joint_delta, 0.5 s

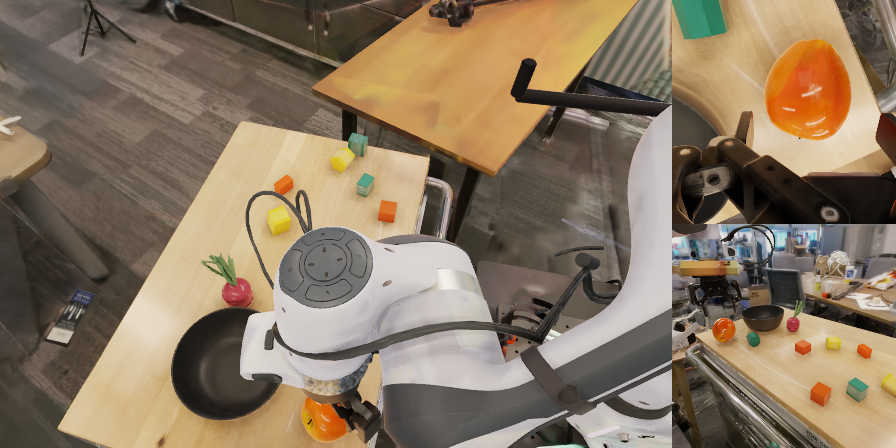R joints 20 -8 2 -140 1 132 -38, 435 174 95, 1 1 -100, -85 53 0, 88. Camera 384 329 722, 15 -57 -81, -97 -26 0

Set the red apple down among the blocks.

R500489502495493491528501
